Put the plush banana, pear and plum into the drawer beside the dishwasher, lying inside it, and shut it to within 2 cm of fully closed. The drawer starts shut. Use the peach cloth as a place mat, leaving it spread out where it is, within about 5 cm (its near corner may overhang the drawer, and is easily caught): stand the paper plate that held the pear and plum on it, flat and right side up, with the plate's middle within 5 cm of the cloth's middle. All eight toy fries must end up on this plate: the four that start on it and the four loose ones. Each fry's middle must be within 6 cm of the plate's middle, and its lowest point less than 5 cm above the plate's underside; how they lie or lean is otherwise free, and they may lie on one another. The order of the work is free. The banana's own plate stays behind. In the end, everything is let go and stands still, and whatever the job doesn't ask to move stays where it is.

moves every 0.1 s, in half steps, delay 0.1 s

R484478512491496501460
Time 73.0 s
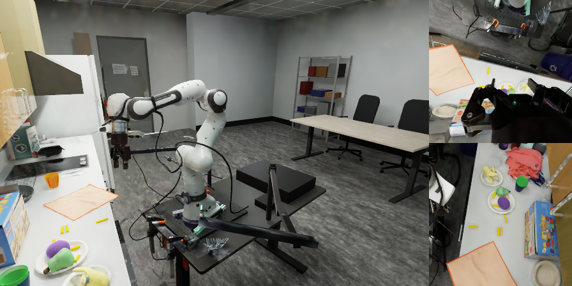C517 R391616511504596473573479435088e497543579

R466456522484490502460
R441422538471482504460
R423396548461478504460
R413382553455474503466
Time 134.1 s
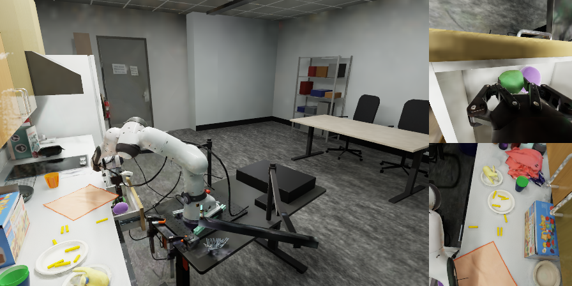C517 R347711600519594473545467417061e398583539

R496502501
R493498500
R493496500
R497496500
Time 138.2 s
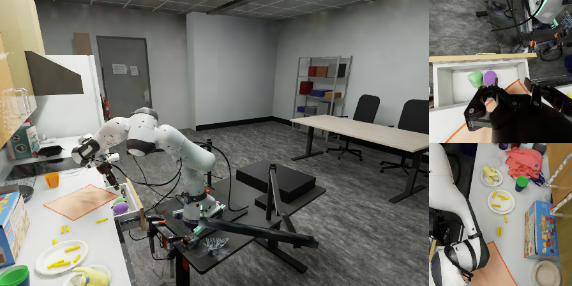C517 R359671569543590500538482409074e424566507

R533472439501508502500
R532472428501510502500
R532474421501512504500
R527476431501510504500
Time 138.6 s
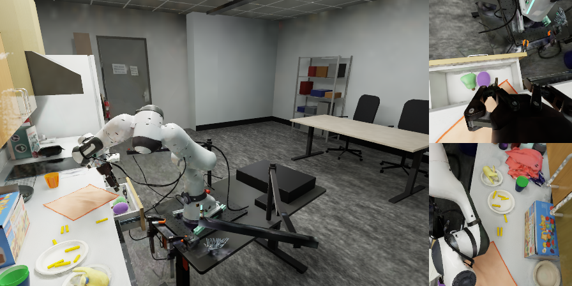C517 R363668561542591500534484407074e430563503

R527478421499510506500
R528478416497512507500
R525480418499512508500
R527480414497514510500
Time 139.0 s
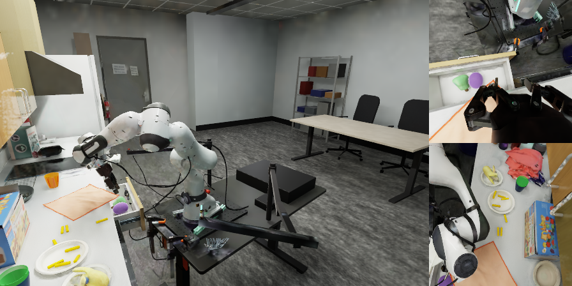C517 R367665548539592498529485405074e440559500

R528482409498514511500
R528482406498514511500
R521486426499512508500
R519486427500512510500
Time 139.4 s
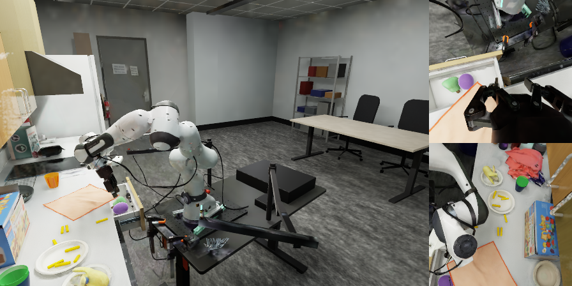C517 R372663535536593494523485404074e451557496

R519488424498514511500
R521486416499514513500
R515488432501510512500
R516488429502510513500
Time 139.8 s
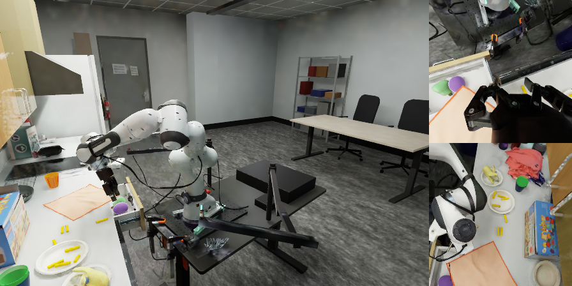C517 R375662525532594491517484403074e459556495

R516488427502514513500
R518488418503516515500
R513490436505512514500
R513490436508510514500
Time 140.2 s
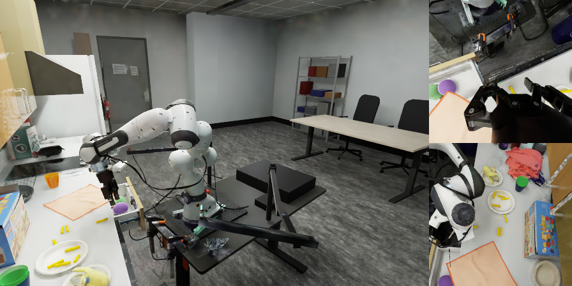C517 R379660511527595486510483402074e471556494

R514490433506512515500
R515488422506514515500
R513488439506512515500
R513488436506512515500
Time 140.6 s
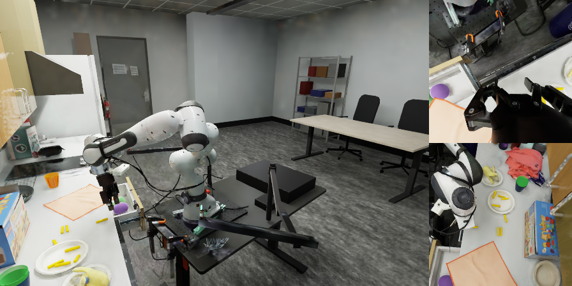C517 R383660499522596485504484401074e480558492

R513488432504512516500
R515488422506514518500
R512488437506510515500
R512488435504512516500
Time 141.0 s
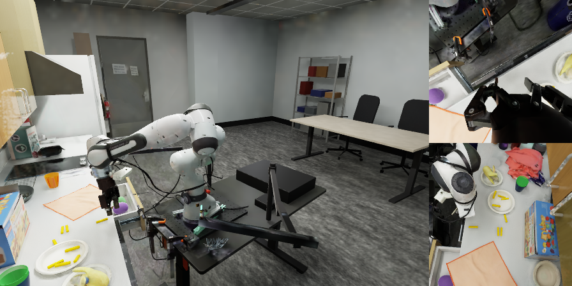C517 R386659489517597484499484401074e489560491

R513488429504514516500
R514488421504514519500
R510488436504510516500
R514488433504512516500
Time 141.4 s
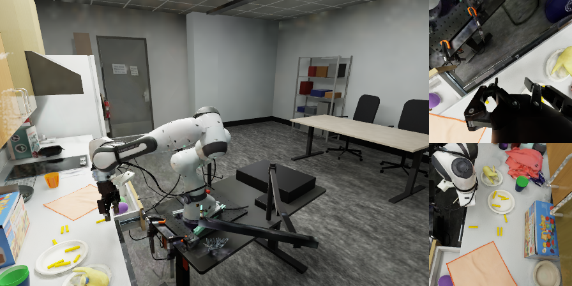C517 R390658476510598483492483402074e499564491

R515490428503514518500
R515490418503514518500
R513492432504510516500
R513494426504510516500
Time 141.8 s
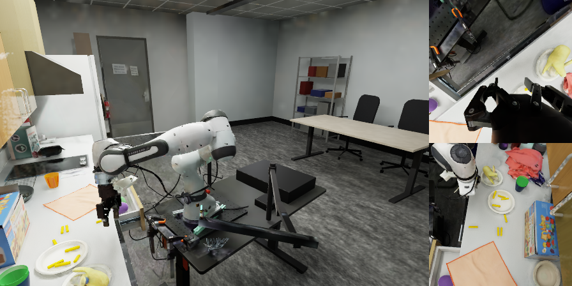C517 R393657466504598482486482403074e507568492

R513492419504512516500
R512490407504514519500
R508492423504510516500
R512492420504510516500
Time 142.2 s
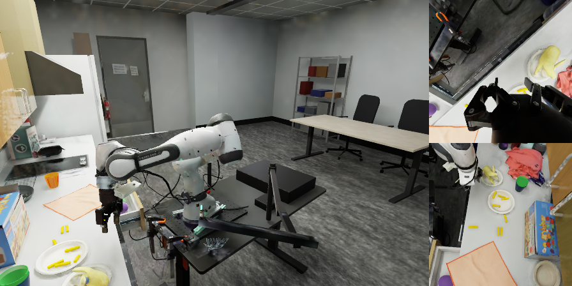C517 R396656456498598482480482404074e513572493

R512492415503512518500
R515492405501514519500
R513492419502510516500
R515494418503510518500
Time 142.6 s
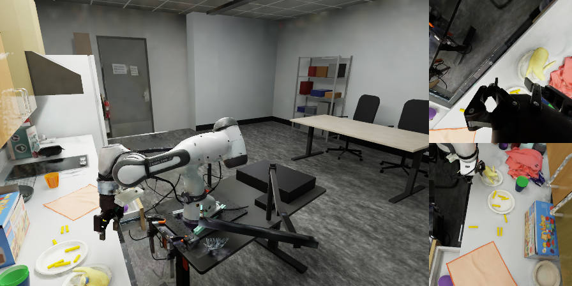C517 R399656445492598482474480405074e518576494

R514494413503510518500
R516494402503512518500
R514494416503510515500
R513496419502508516500
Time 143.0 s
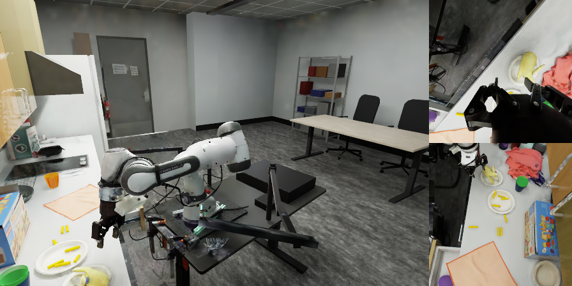C517 R402655434485597483469479407074e521581494

R511496426501508514500
R511496430501508514500
R510496436501506512500
R511498443501504512500
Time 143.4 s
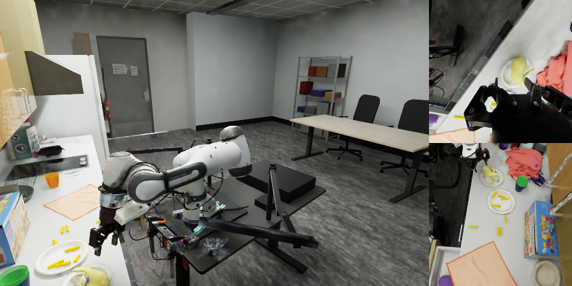C517 R405654423479596483465477409074e523586493

R506498457501502509500
R505500462501502509500
R503500466503500508500
R503500466503500508500
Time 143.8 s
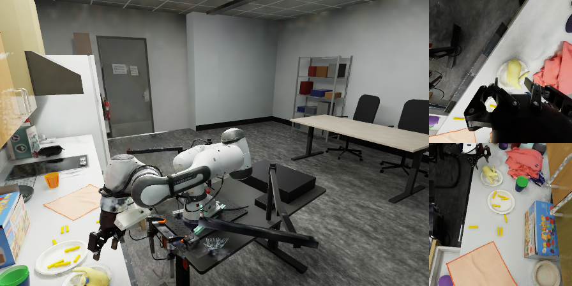C517 R406654420477596484463476410074e524588492

R503500466503500508500
R503500466503500508500
R501500467503500508500
R499500471503500508500
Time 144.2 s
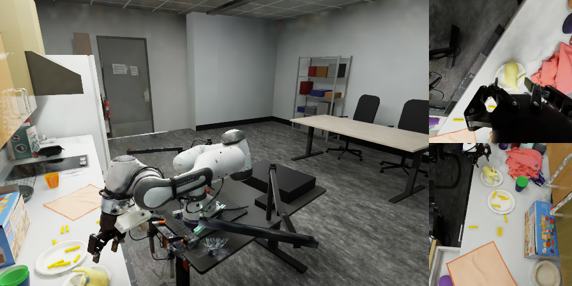C517 R407654416476596484462475411074e524589492

R496502478503500508500
R496502484504498505500
R495502486504498505500
R495502486504498505500
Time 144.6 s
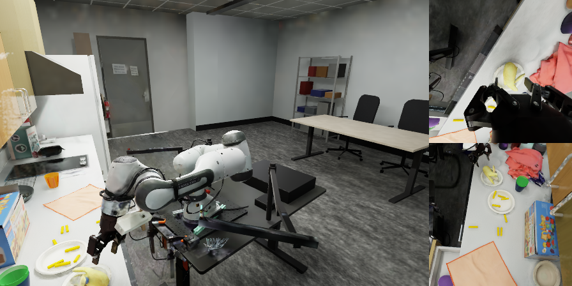C517 R407654415475595484462475411074e524590492

R495502486504498505500
R496502488504498505500
R495502494
R496500498
R497498502
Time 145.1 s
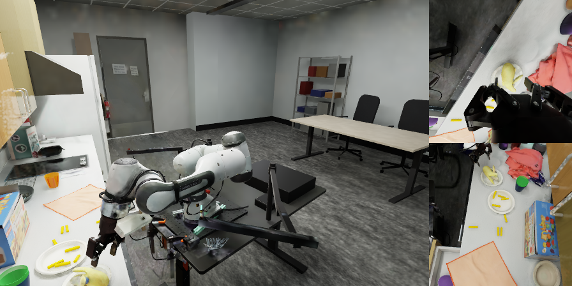C517 R407654413473595484463475411074e524591491

hold
hold
hold
hold
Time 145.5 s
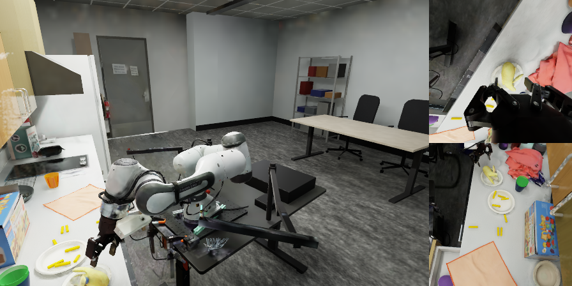C517 R406654413472595485463475410074e524591491

hold
R496524495
R489548491
R483566487
R482570481498502497500
R483560480
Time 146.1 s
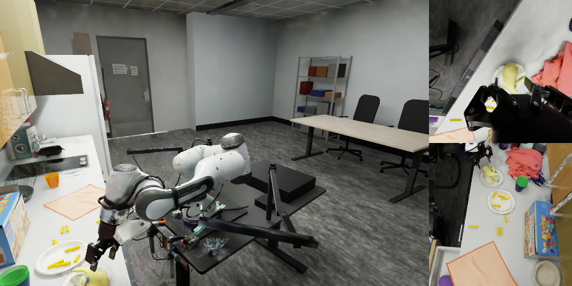C517 R405661413472595487463477410074e522592489

R485548479493502497500
R489538481494500499500
R494526485
R495522486
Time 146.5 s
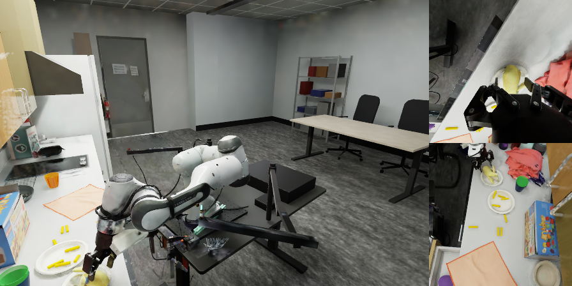C517 R403667412473595487462477410074e520594487

R493520487
R492522489
R489524488
R489526488494500499500
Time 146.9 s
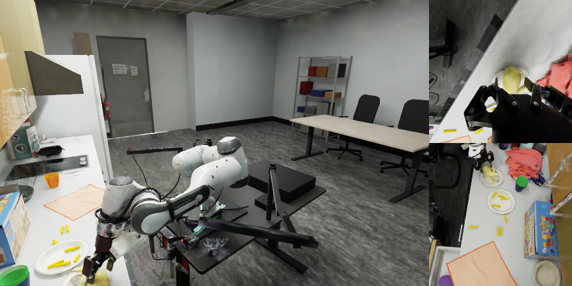C517 R403669411473595487462477410074e520595486

R490524490
R493518490
R494512492
R497508492
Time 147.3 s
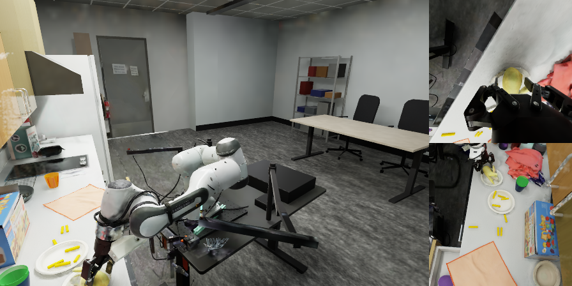C517 R402672411473595487461477411074e519596485

R497506492
R497506492
R496506495
R496506498
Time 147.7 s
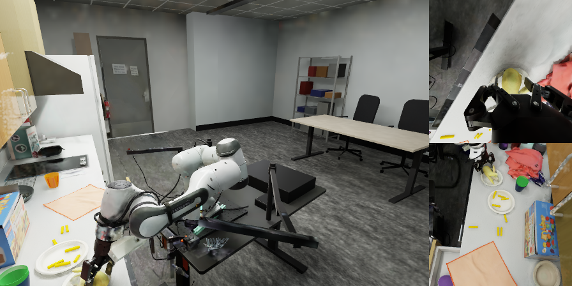C517 R402672410473595485461475411074e519596485

R496504501
hold
hold
hold
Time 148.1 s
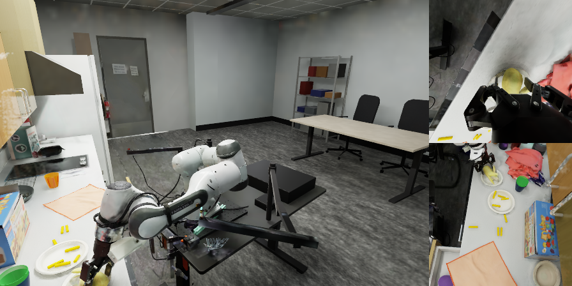C517 R401673410473595485462475411074e519598485

hold
hold
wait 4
R503498500500502500460
R503498500500502500460
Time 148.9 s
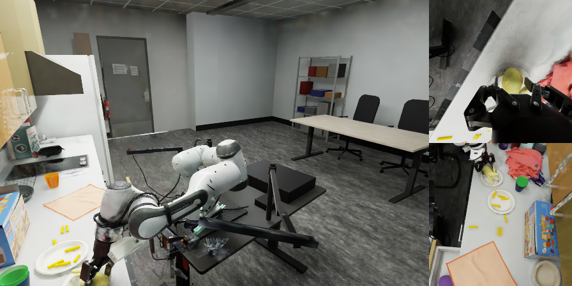C517 R401673410473595485462475411073e519598485

R503498500500502500460
R503498500500502500460
R503498500500500500460
R503498500500502500460
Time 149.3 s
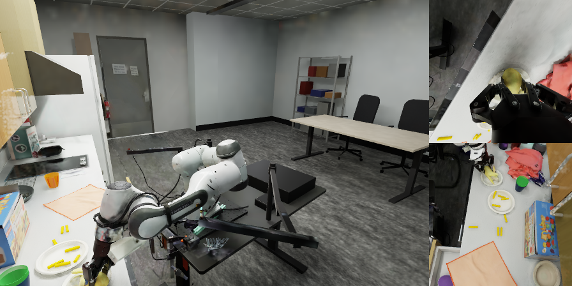C517 R401673410473595485462475411043e519598485

R503498500500502500460
R503498500500502500460
R503498500500500500460
hold
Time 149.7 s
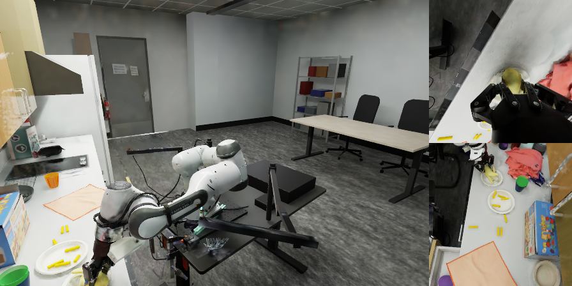C517 R401673410473595485462475411041e519597485

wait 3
R507476507
R514452509
R524420517
R535402524
R541394537503500493490
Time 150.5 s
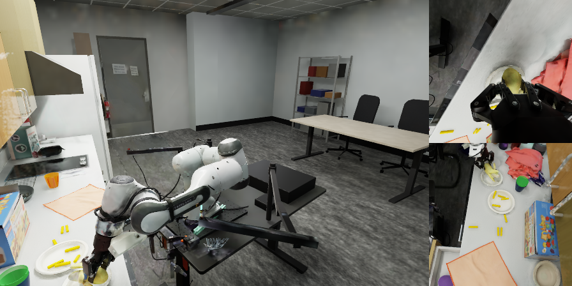C517 R402665409470594484463473411041e521596487

R542394544503500490490
R526426567505498486490
R513456587508496484490
R502482582510494483490
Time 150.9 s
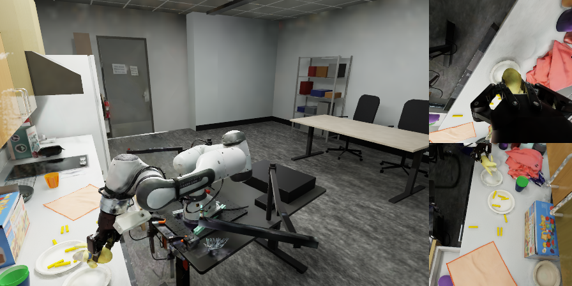C517 R406649415471595484462474411041e524589492

R496498587510490483490
R493504589512488482490
R490504596512488482490
R495502575508488484490
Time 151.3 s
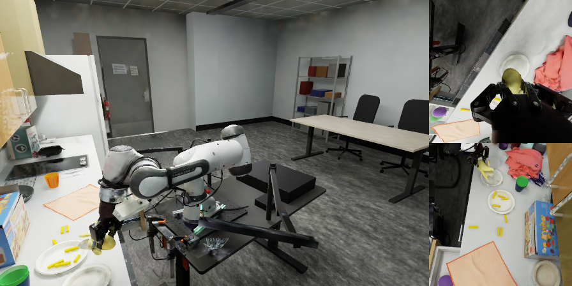C517 R404648428478597488462480410041e523584494

R493500576508488484490
R491498580508488484490
R485498589510488483490
R488498573508488484490
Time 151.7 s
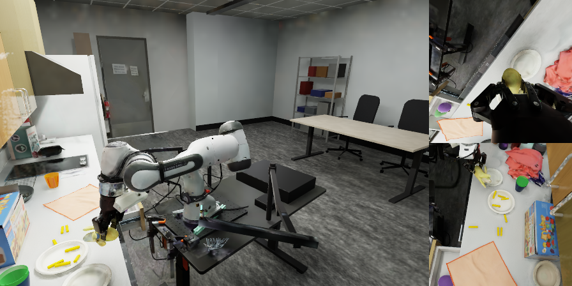C517 R401649440483598492464486408041e521580495

R487498574508488484490
R486496579508488484490
R483496589509488481490
R487496571507490485490
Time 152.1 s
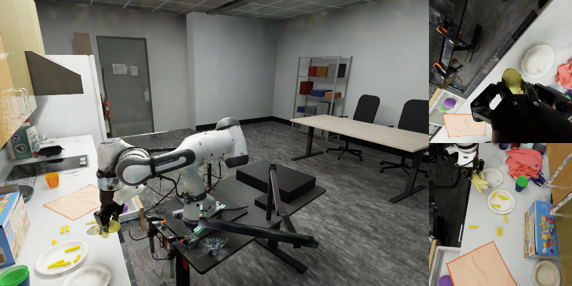C517 R398649453490599496467493406041e518575495

R485496572506490484490
R486494577507488483490
R483494586509488481490
R486492569507490485490
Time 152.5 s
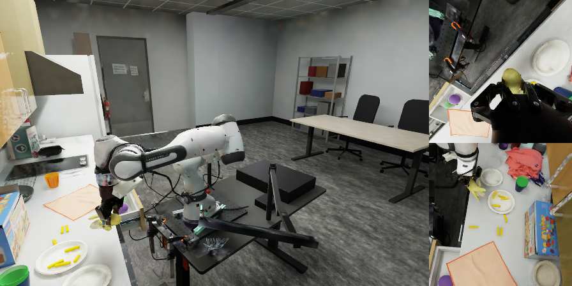C517 R396650464496600499470498405041e514572494

R484492571507490485490
R483492576507488485490
R482494587507488483490
R487492571506490484490
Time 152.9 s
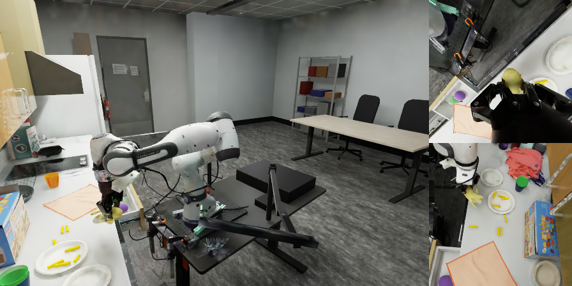C517 R393650475502600504474504404041e509569493

R484492573506490484490
R483492576506490484490
R482492587507490483490
R486492569506492484490
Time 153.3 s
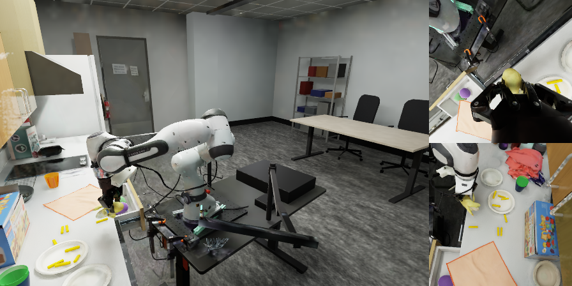C517 R389651489509599508478510403041e502565492

R485490572506490484490
R483490576506490484490
R481490583507488483490
R484490566504490485490
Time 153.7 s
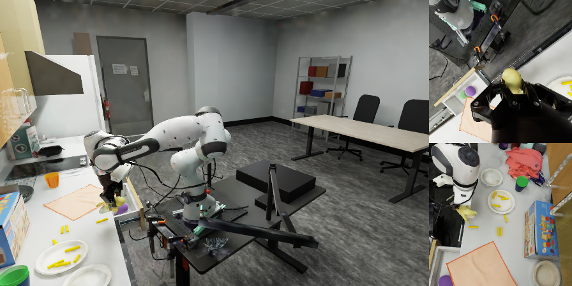C517 R387651499514598512482514403041e496563491

R483492569504490485490
R481492573504490482490
R478492582508488480490
R480492564506490484490
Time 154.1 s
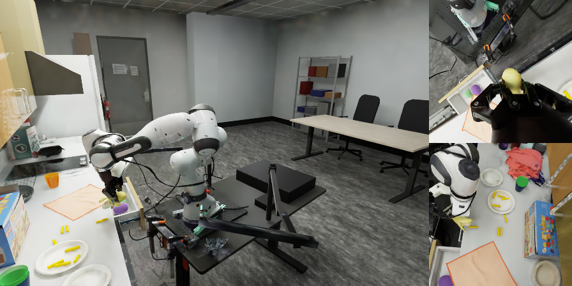C517 R385651513520597516488519403041e488560491

R476490566504490482490
R477490571504490482490
R475490582506488481490
R478490565506490484490
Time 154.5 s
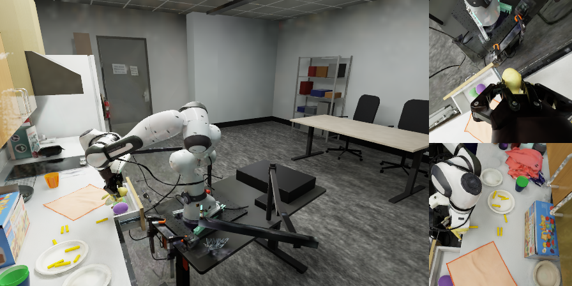C517 R383652523526595519493522403041e480558492

R476490566504490482490
R475490572504488482490
R474490583505488479490
R476490566503490483490
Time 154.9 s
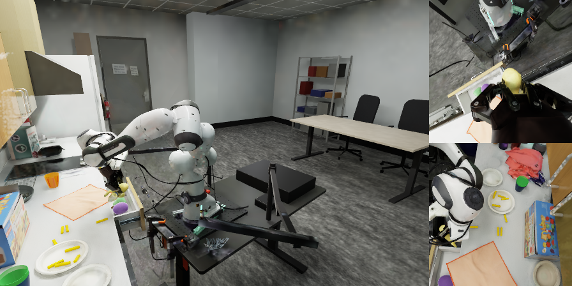C517 R380652536533591524501525403041e470556493

R474492570502490482490
R475492575503488480490
R475492578503488480490
R475492585504488478490
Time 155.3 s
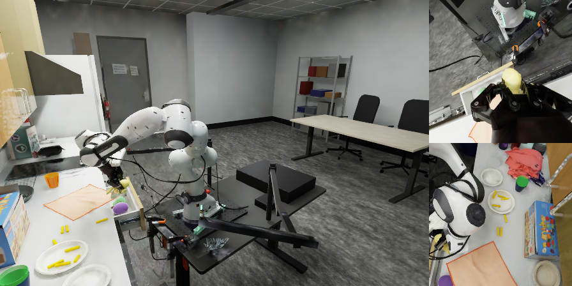C517 R378653546538588527507526404041e461555495

R474492590504488478490
R478492572502490482490
R479492574502488479490
R478492580501486477490
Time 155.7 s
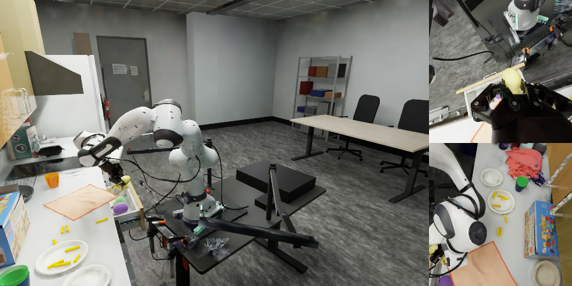C517 R375653560545584531516527405041e449556499

R483492562502490479490
R483494569501490477490
R482496577500488476490
R486494569501490477490
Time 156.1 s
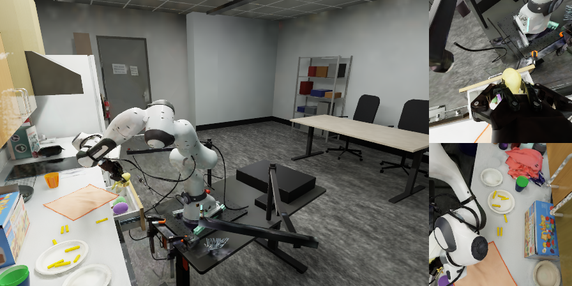C517 R372654570550580534525525406041e441557502

R483502576499490478490
R481510580500488480490
R483510569502490482490
R478522575501488487490
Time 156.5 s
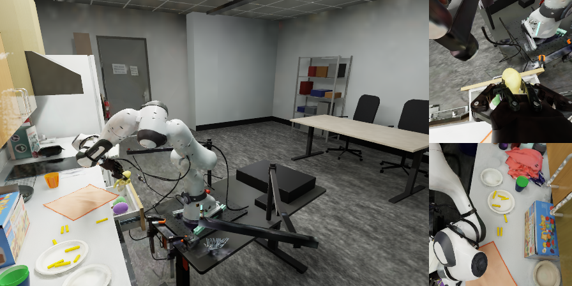C517 R370656579553577535531521407041e433558506

R471532580499486488490
R474528570500488490490
R473538571500490493490
R468546572498490497490
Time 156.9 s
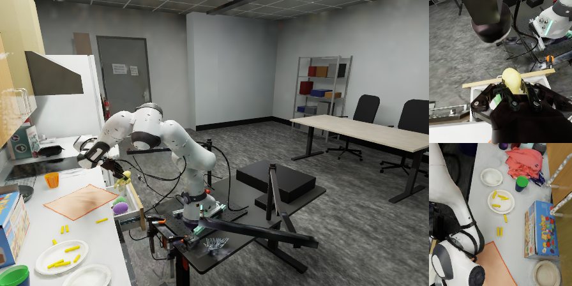C517 R366661589553577536537517409041e426561509

R473542561498490497490
R472552560493492500490
R468562558491492504490
R472554547491494504490
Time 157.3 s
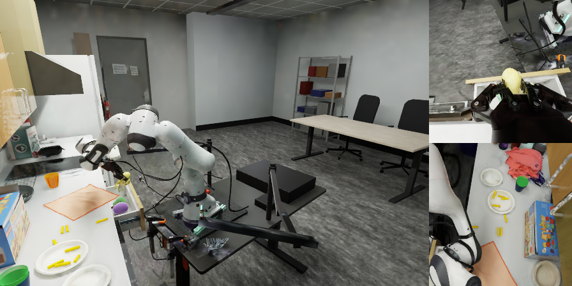C517 R362666596550579536542515410041e421564513

R471562545489496505490
R467570546487496509490
R472560537490496507490
R476560539490496507490
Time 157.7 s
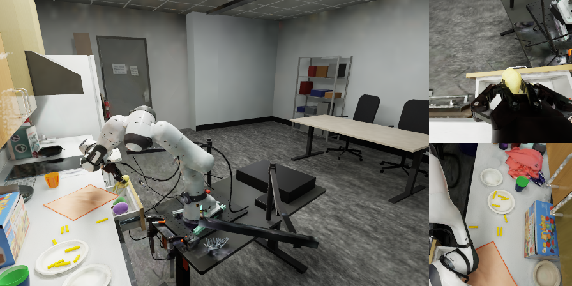C517 R357674601544584533544513411041e416565517

R477562536489496508490
R475566533489498508490
R477566534489498508490
R477566534489498508490
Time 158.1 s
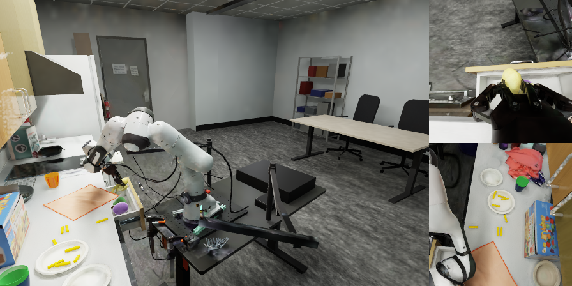C517 R353681605538588530545511411041e413567521

R479566532487498509490
R478566531488498511490
R479568530488498511490
R481568528488498511490
